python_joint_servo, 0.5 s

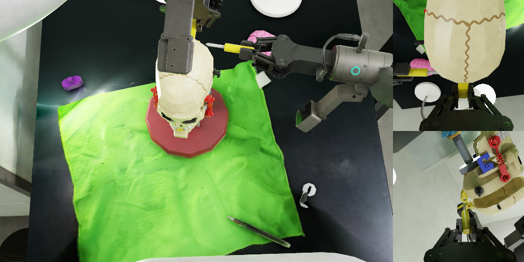R joints 66 53 -103 -80 -82 13 -54, 453 -70 227, 21 98 -1, -87 19 45, 12. L joints -113 5 125 -65 -11 -49 -59, 489 16 250, 6 -3 -100, 18 98 -2, 14. Camera 105 19 891, 30 -1 -95, -3 -100 0
right.servo_j([1.157, 0.918, -1.792, -1.394, -1.436, 0.219, -0.937])
right.gripper.move(0.012)
left.servo_j([-1.981, 0.082, 2.184, -1.132, -0.196, -0.858, -1.038])
left.gripper.move(0.014)

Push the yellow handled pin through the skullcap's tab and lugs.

right.servo_j([1.147, 0.903, -1.794, -1.377, -1.438, 0.228, -0.941])
right.gripper.move(0.000)
left.servo_j([-1.972, 0.076, 2.186, -1.134, -0.188, -0.849, -1.034])
left.gripper.move(0.000)
